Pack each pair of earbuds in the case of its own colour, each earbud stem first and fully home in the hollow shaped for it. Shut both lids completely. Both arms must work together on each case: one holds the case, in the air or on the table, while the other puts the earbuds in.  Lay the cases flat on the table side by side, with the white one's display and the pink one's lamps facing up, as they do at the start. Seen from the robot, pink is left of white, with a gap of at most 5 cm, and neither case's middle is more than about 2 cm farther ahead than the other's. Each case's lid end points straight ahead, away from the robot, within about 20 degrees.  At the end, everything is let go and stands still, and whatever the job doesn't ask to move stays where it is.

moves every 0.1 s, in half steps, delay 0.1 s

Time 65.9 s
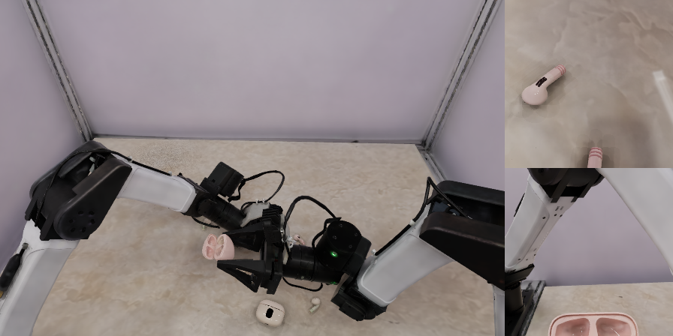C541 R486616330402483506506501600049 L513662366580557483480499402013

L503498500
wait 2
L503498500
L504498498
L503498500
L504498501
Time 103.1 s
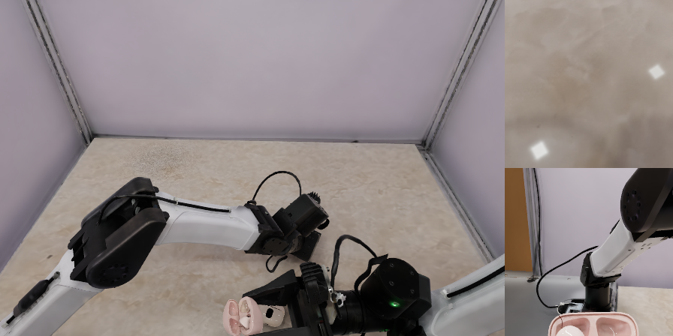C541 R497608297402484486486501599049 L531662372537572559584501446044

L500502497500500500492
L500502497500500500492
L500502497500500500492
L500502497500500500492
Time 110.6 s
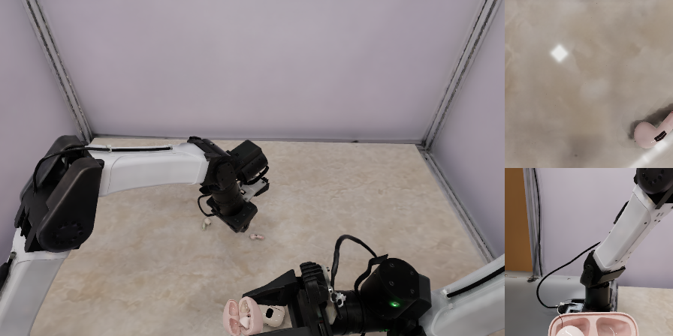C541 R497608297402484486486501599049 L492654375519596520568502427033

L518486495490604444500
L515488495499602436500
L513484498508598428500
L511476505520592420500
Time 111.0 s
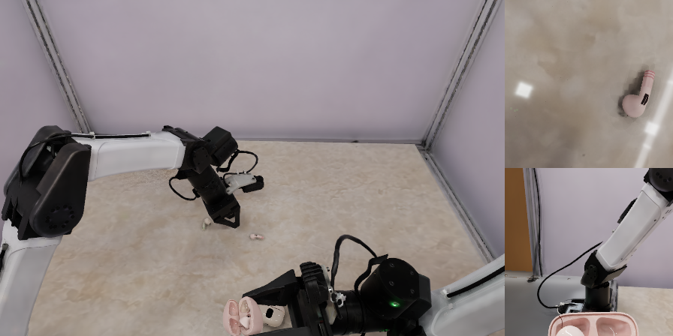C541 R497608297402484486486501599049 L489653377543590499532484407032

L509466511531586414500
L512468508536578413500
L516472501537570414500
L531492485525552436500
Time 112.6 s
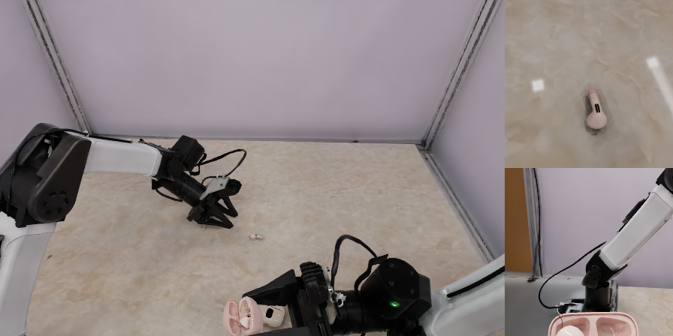C541 R497608297402484486486501599049 L490655375578559477474497404032

L510494501
L504488507
L500490506
L499494504
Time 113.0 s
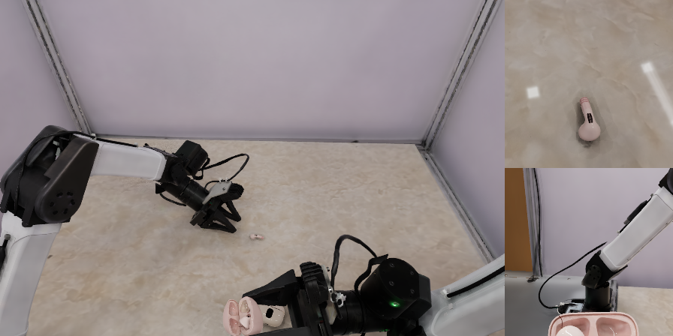C541 R497608297402484486486501599049 L491655374579557476472498404032

L497494503
L497494503
L497494503
L497494503
L499496501
L499494501
L499496501
L499496501
L499496501
L500496500
L499496501
L499496501
L499496501
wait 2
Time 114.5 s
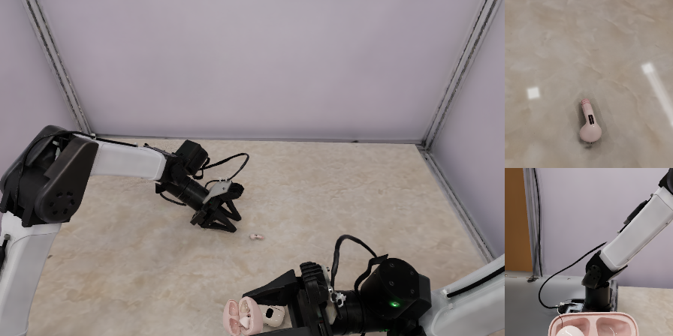C541 R497608297402484486486501599049 L491654375579557476473498404032

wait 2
L499504499
hold
L511504505503502503500
L526506513506502503500
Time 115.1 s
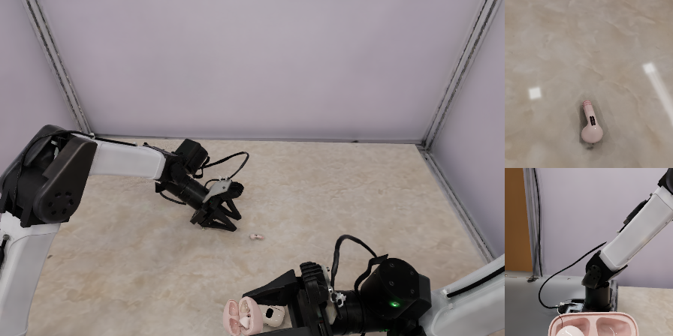C541 R497608297402484486486501599049 L491654375579557477473499404032

L543514510507502501500
L555530500
L549556480494504503500
L540572475490502505500
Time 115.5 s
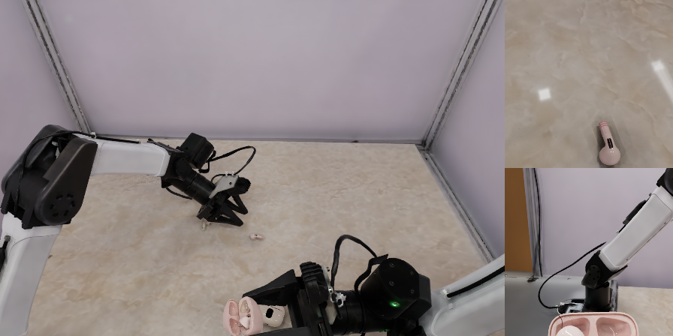C541 R497608297402484486486501599049 L496651376579557479472504404032

L526572481489502503500
L519566488490500502500
L511560491493500502500
L507558493493500502500
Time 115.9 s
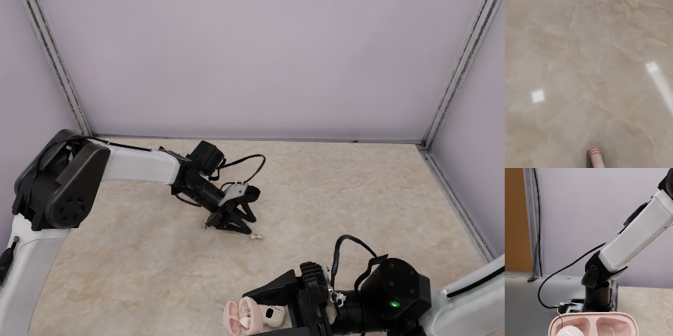C541 R497608297402484486486501599049 L501655374579557477471502404032

L504556490492502503500
L502556489492502503500
L501556487490502505500
L501550487492502503500
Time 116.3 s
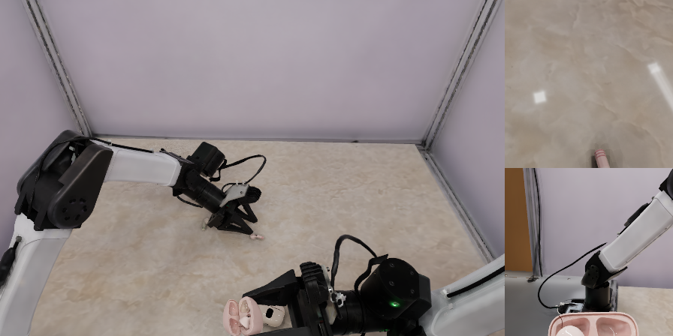C541 R497608297402484486486501599049 L501656374579557477471502404032

L502548489492502503500
L502548489492502503500
L501544487492502503500
L501528490
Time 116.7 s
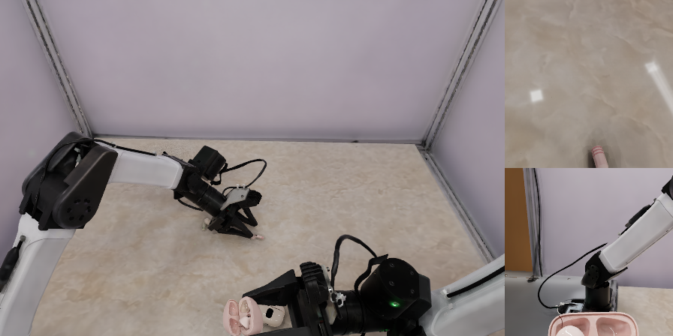C541 R497608297402484486486501599049 L501661373578558475471499404032

L501506496
hold
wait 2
L500500497500500500495
L500500497500500500495
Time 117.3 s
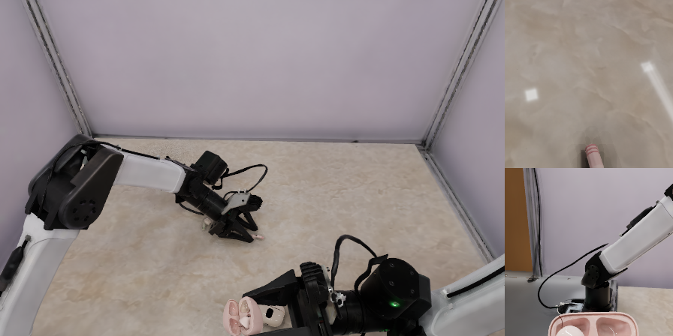C541 R497608297402484486486501599049 L501662373578557475470498405030

L499500499500500500492
L499500499500500500492
L499500499499500501492
L499500499499500501492
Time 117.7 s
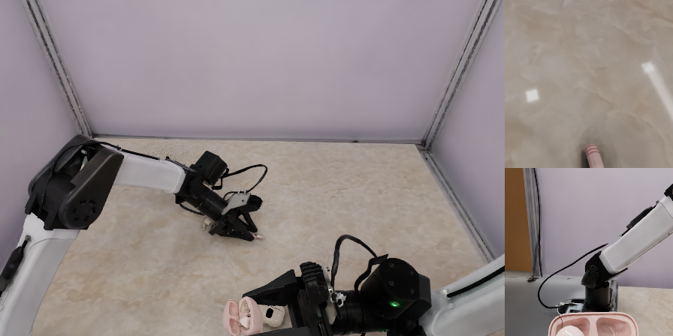C541 R497608297402484486486501599049 L501662373578557475470499405021

L499500499499500501492
L499500499499500501493
L499500499499500501495
hold
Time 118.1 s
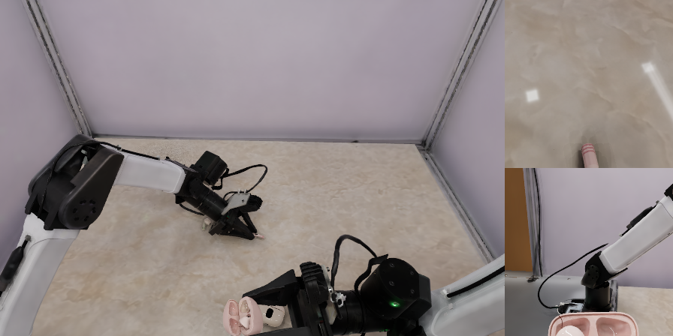C541 R497608297402484486486501599049 L501662373578557475470499405013

hold
L500498500500500500506
hold
hold
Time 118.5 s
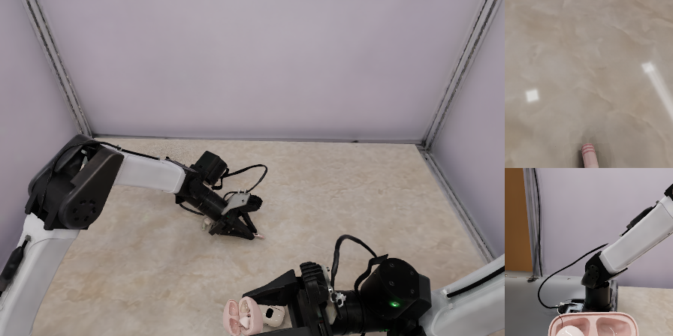C541 R497608297402484486486501599049 L501662372578557475470499405013

hold
L503464503504502498500
L504432507506502497500
L500400497510504501500
L500370489517506502500
L488346464531512510500
L477338443544518520500
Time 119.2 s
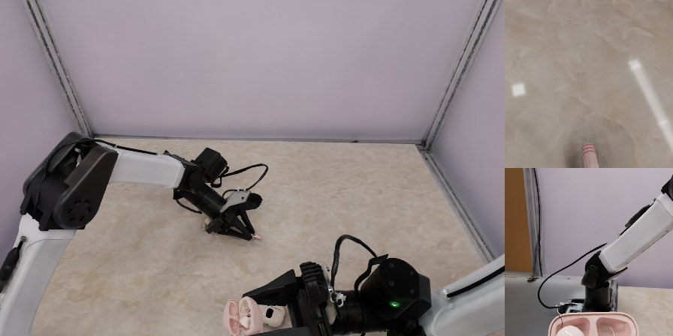C541 R497608297402484486486501599049 L500656369575559471469493405013

L458336422552524527500
L441348408556528534500
R491490524502502507490 L421364406555532541500
R480478550502506513490 L410374409554534545500
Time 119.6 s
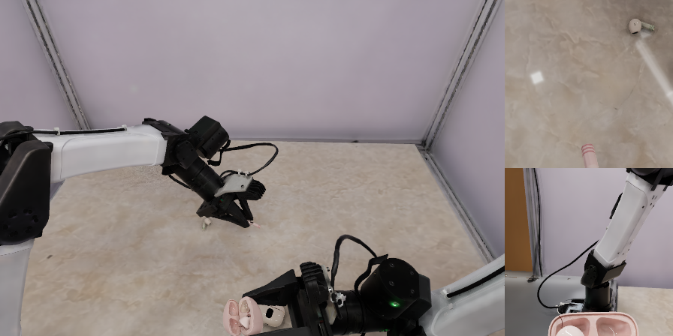C541 R497608297402484486486501599049 L496628355564573478456512411013

R462492593502514510490 L403372419557536548500
R450504629500524508490 L402362427558540546500
R452528644500528503490 L406366436562540542500
R458544647499528499490 L409376442562540539500
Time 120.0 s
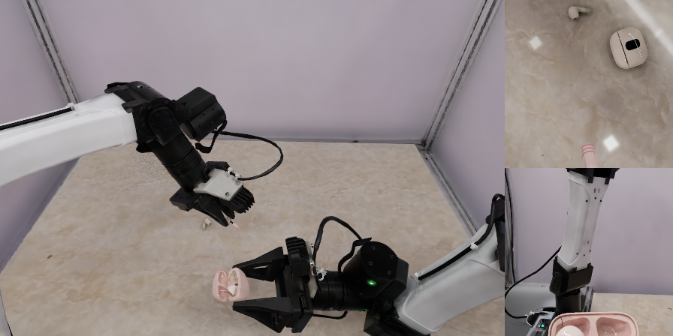C541 R491610314402482497497500600049 L487609342546588487436522426013

R472538620499522499490 L427438458545528534500
R483524594501516501490 L447492478526516530500
R489506544502508504490 L463516495513506521500
R489496512502500504490 L479516505510502512500
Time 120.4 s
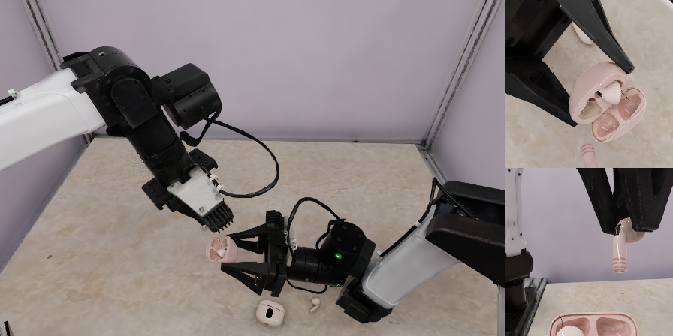C541 R487616330402484507507502600049 L481602334532595494425522438013

R491492495 L487504507510502507500
R491492492 L495498509511504502500
R491492495 L496496507510504501500
R491492495 L496494507510504501500
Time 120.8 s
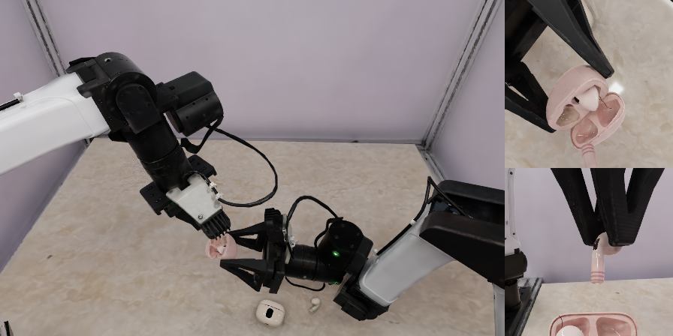C541 R487616330402484507507502600049 L480604334530595494424520438013

R493492496 L495494509510502501500
R494492497 L496494510510502501500
R494492497 L496494510508502500500
R494492497 L495494511508502500500
R494494500 L496494510508502500500
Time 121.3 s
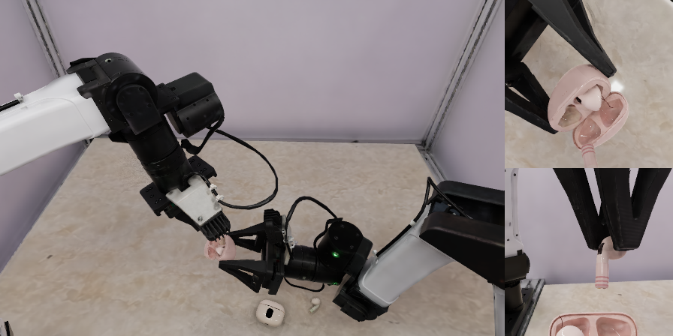C541 R487616330402483507506501600049 L480604334529596495423520439013

L497494509507500498500
L499494507506500497500
L500492503
L499494501
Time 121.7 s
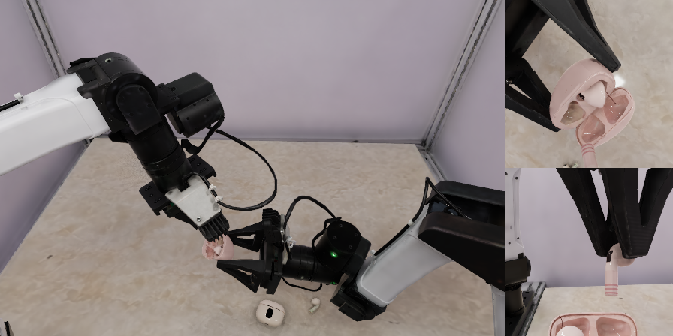C541 R486615329402483506506501600049 L479604334528596497423520440013

L500494500
hold
hold
hold
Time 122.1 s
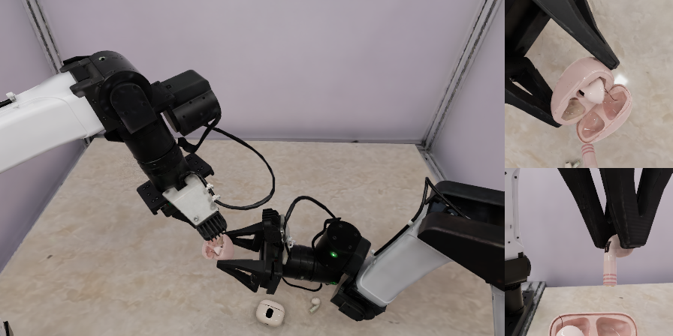C541 R486616330402483506506501600049 L479603334529596498423522440013

hold
hold
hold
L507508498504496501500
L513516498510494504500
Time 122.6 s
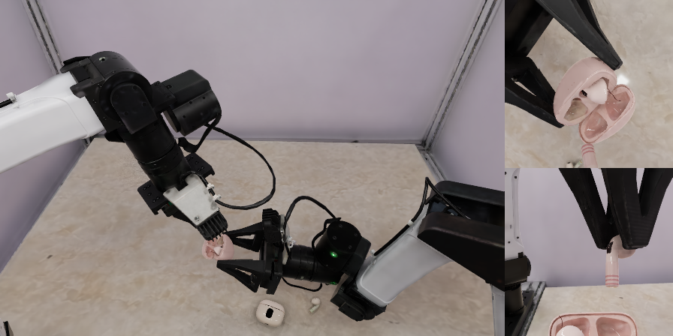C541 R486616330402483506506501600049 L479603335529596498423522440013

L518522498516490504500
L523520496520488502500
L520512502517488499500
L517506508513488498500
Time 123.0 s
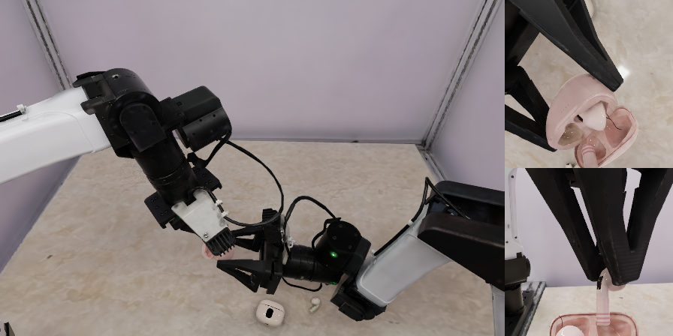C541 R486616330402483506506501600049 L481608332526597504423523441013

L513500512508490497500
L507500510504492498500
L504500504503494500500
hold
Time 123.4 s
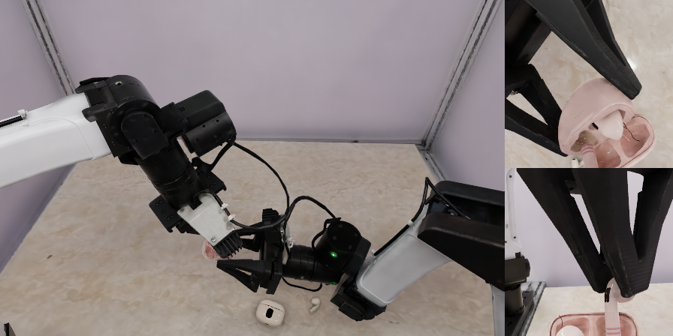C541 R486615330402483506506501600049 L483608334527596508425526440013

hold
hold
hold
hold
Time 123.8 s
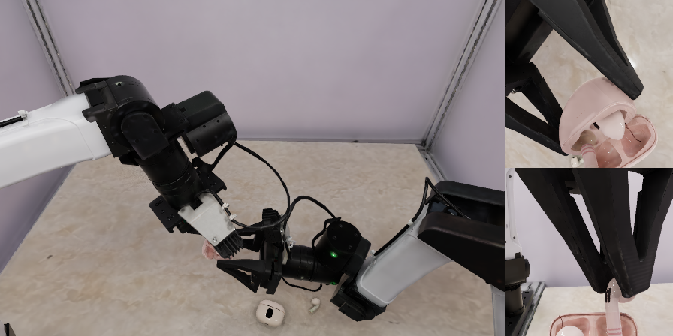C541 R486615330402483506506501600049 L483608334527596508425526439013

hold
hold
hold
L504504501
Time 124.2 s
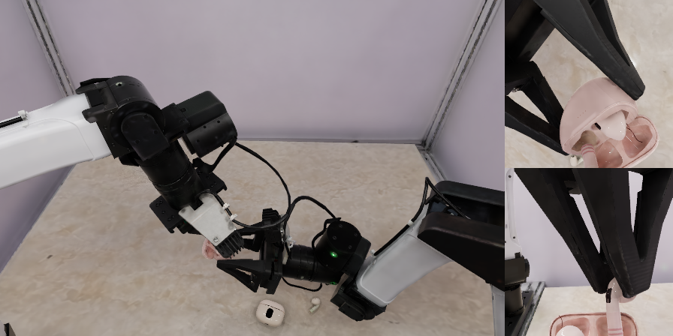C541 R486615330402483506506501600049 L483608334526596509426526438013

L507508501
L508510500
L508514500
L506514500
L503514500
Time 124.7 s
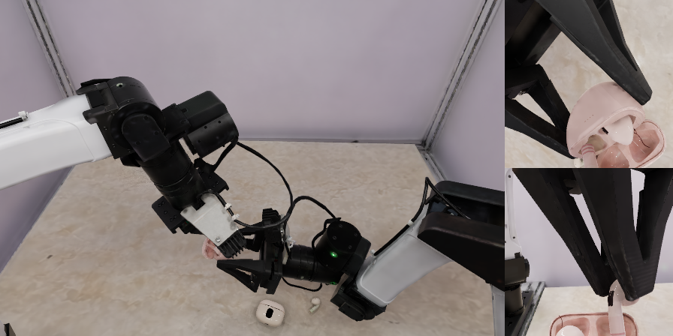C541 R486615330402483506506501600049 L484608334528596510426528439013

L503512497
L505512494
L507510490
L508510488
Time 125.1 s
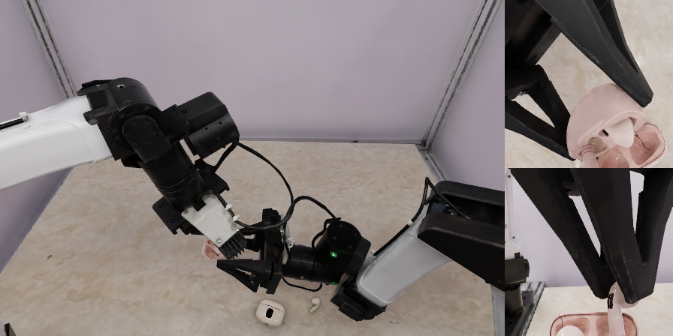C541 R486616330402483506506501600049 L484608334527596510426528438013

L508510488
L507510490
L507510490
L507510490494502500500
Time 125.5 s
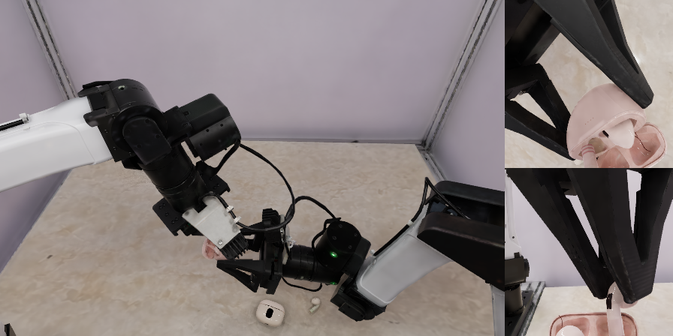C541 R486616330402483506506501600049 L484608334527596512427528438013

L507510490
L508508491
L507508493
L507508493
L505508494
L505508494
L505508494
R503496500 L506506497
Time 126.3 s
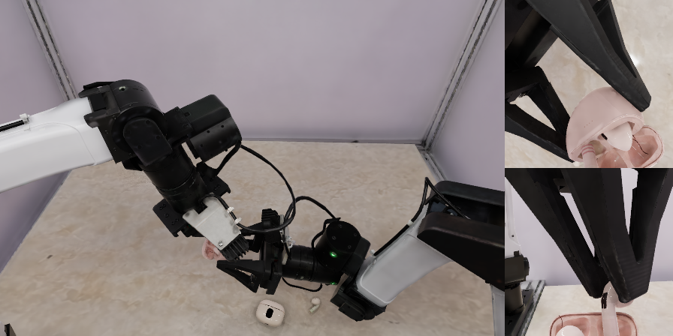C541 R486616330402484506506502600049 L484608333526596511426527438013

R503494500 L506506497
R503492500 L506502497
R503490497 L506500497
R503488497504498504490 L506500497
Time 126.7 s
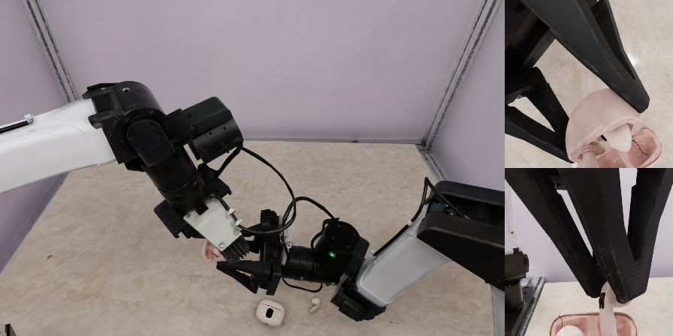C541 R486617330401485507506502600049 L484609333526596510426526438013

R503488497504498504490 L506500497
R503488497503500506490 L500494494499502501500
R501488496503498506490 L494486492502500504500
R503486497503500506490 L484472499501500501500
R503484500504500507490 L473456505501500499500
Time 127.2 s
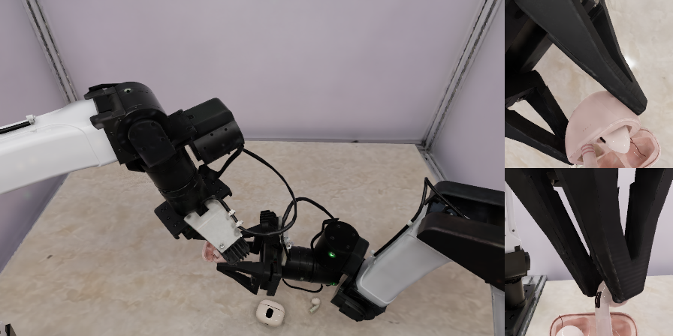C541 R486617329401485506506503600049 L484609332525596509425525438013

R503484500504500507490 L467454515
R501486499503500506490 L458454524507500498500
R501492499 L456462530508498500500
R500494500 L457466531510498501500
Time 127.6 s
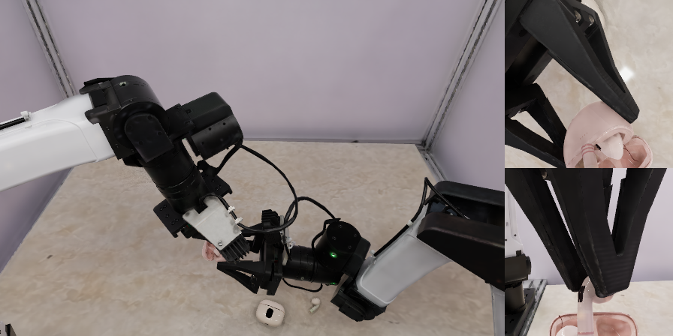C541 R486616329402483506506501600049 L484607331528596504425524438013

R501494501 L463466528513496501500
R500496500 L463466525513496501500
R499496499 L465466522513496501500
R500496500 L465466522513496501500
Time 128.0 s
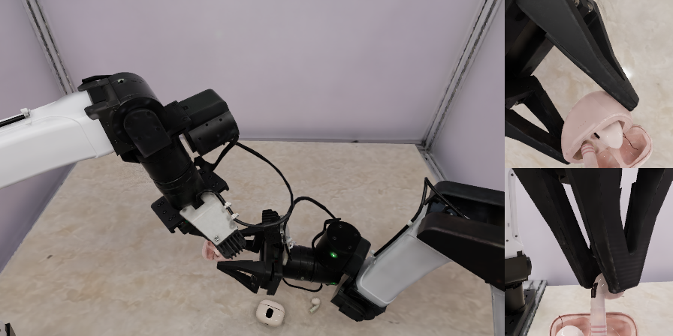C541 R486616329402483506506501600049 L484607332528596504425524438013

R500496500 L465466522513496501500
R500496500 L465466522513496501500
R500496500 L465464522514496502500
R500496500 L469466521513496501500
R500496500 L478468515514498500500
R500496500 L485480508511498500500
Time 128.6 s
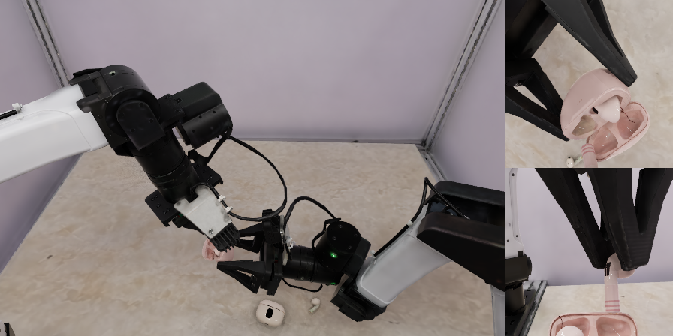C541 R486616329402483506506501600049 L481604334527596506426525438013

R500496500 L492494506507498501500
R500496500 L499504504
R500496500 L504510501
R500496500 L506510500
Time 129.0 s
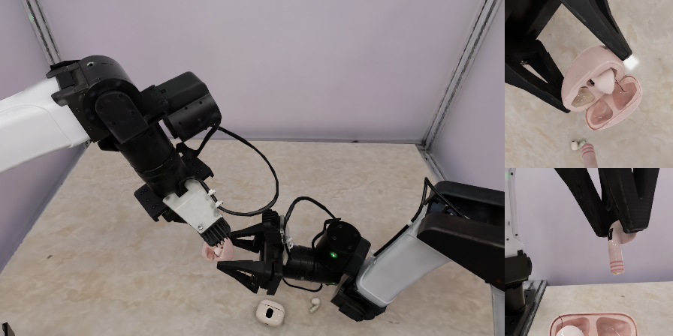C541 R486616329402483506505501600049 L479601334527596511426528438013

L506510500
L506510500
L506510500
L506510500
L506508500
L506508500
L504508501
L504508501
L503504500
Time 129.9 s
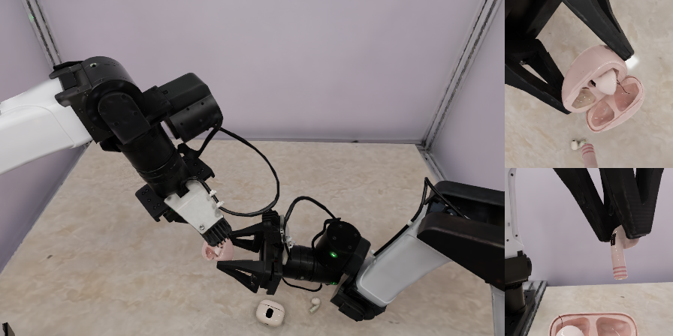C541 R486616329402483506505501600049 L479602335527596511426528438013

hold
hold
hold
L506508497497502494500
L510516495495504487500
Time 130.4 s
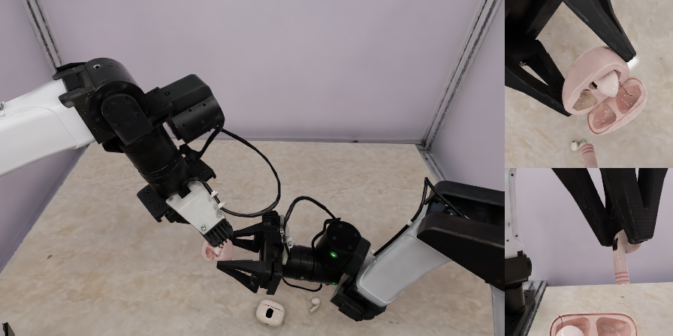C541 R486616329402483506505501600049 L479603335527596510426527438013

L515524492495506482500
L520516491498508473500
L522494494502506472500
R501494499 L522482494505506474500
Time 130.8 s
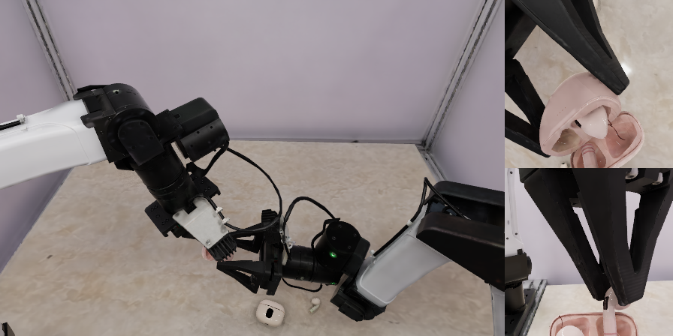C541 R486617329401484506505502600049 L480611333529595505426526438013

R501490499 L523476496505506480500
R501490499 L520478497504506484500
R503490500 L517478499504506487500
R503490500 L516478498504506487500
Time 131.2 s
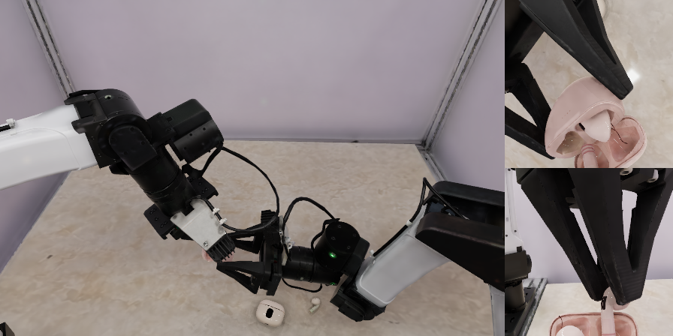C541 R486617329401484506506502600049 L481611333532595506427529438013

R501490499 L516478498504506487500
R501490499 L516478498504506487500
R501490499 L516480498504504487500
R503490500 L508484497503504491500
R501490499 L496488496
R501494499 L496492496
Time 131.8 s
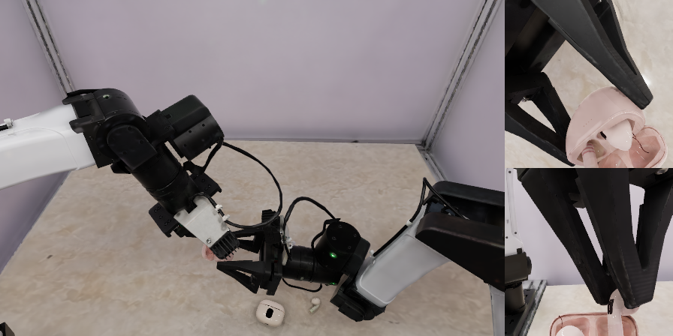C541 R486616329402483506506501600049 L483609334537592506428534440013

L494494497
L494498497
L496502499
L496504499
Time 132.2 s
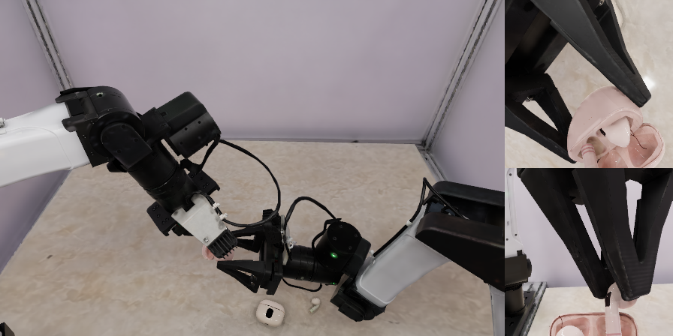C541 R486616329402482506506501600049 L483608333539592507428535440013

L496504499
L496504499
L496504499
L496504499
L494504500
L496502502
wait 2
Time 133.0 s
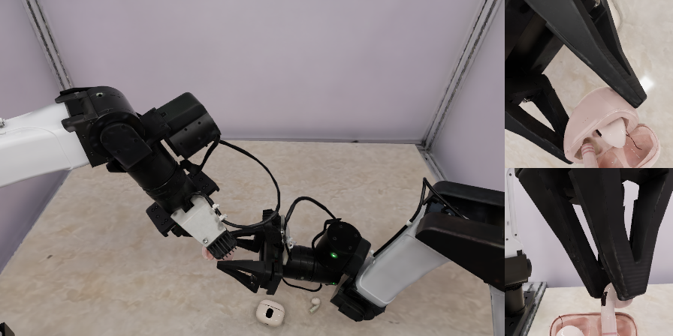C541 R486616329402482506506501600049 L483608333538592506427534440013

hold
hold
hold
hold
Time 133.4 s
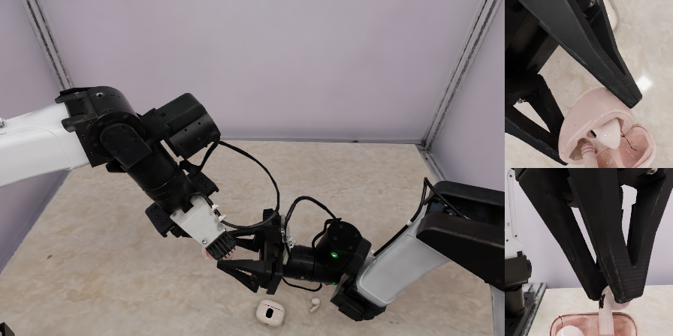C541 R486615329402482506506501600049 L483608333537593506427533440013

hold
L503504503
L506506503
L509510503
L511514502
L511512502
L510512501
L513512498
L514512494
L515512492
L515510492
L513510495
